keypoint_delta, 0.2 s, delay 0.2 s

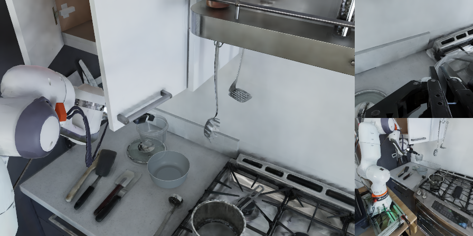R -102 744 1005, 81 49 33, 44 -12 -89, 9. Camera 1048, 0 60 80, 100 0 0

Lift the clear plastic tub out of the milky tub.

R458377451488502514484504533
